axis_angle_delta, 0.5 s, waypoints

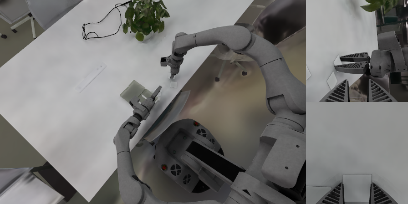R 536 -309 15, 0 0 -100, 54 -84 0, 43. L 512 -118 141, 11 -95 -29, -8 -30 95, 31. Camera 308 199 1093, 18 -23 -96, -78 -63 0

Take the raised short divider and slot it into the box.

right position: -0.2 0.8 6.6; rotation: 0.48 -0.13 0.87 2.9; gripper: 3.9
left position: 0.0 0.0 0.0; gripper: 3.0
